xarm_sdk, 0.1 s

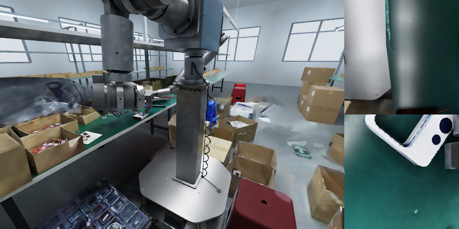R 394 -12 32, 0 1 -100, -100 6 0, 47, tips -107 -45 147, -124 -92 142, -102 -113 149, -52 -80 41, -35 -101 42. L 394 155 112, -46 -50 -73, 63 39 -67, 74, tips -107 44 149, -136 119 147, -114 139 148, -46 83 41, -29 104 40. Camera -275 735 401, 45 -81 -37, -88 -48 0
right.set_servo_cartesian([394.0, -11.8, 32.4, -179.9, 0.5, -93.4])
right.set_gripper_position(245)
right.move_thumb(-106.8, -45.1, 146.9)
right.move_index(-123.7, -92.1, 142.4)
right.move_middle(-102.0, -112.6, 148.5)
right.move_ring(-51.6, -80.2, 41.5)
right.move_little(-34.6, -101.3, 42.4)
left.set_servo_cartesian([393.7, 154.7, 111.6, -137.4, 8.1, 128.7])
left.set_gripper_position(373)
left.move_thumb(-107.3, 43.8, 149.3)
left.move_index(-135.9, 119.0, 147.2)
left.move_middle(-114.1, 139.5, 148.3)
left.move_ring(-46.3, 83.2, 40.8)
left.move_little(-28.6, 103.5, 39.5)

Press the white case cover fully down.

right.set_servo_cartesian([393.2, -10.8, 31.5, -179.9, 0.0, -93.3])
right.set_gripper_position(236)
right.move_thumb(-107.0, -45.1, 146.9)
right.move_middle(-101.8, -112.4, 149.0)
right.move_ring(-51.9, -80.4, 40.8)
right.move_little(-34.8, -101.4, 41.7)
left.set_gripper_position(365)
left.move_thumb(-107.4, 44.1, 149.2)
left.move_index(-135.3, 118.3, 147.5)
left.move_middle(-114.3, 139.7, 148.3)
left.move_ring(-46.6, 83.4, 40.1)
left.move_little(-28.9, 103.7, 39.0)
